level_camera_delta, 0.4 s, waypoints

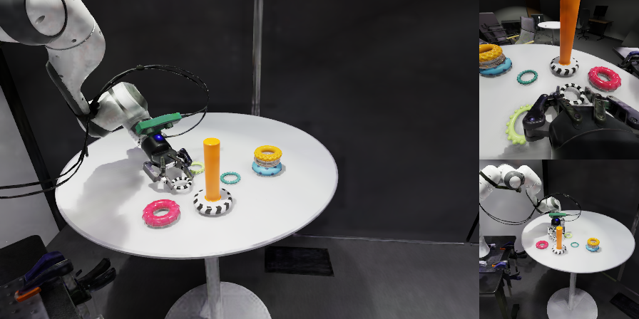R -167 455 691, 62 50 -61, -70 -1 -71, 61. Camera 482, 0 48 88, 100 0 0

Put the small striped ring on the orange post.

R538328471500501500460
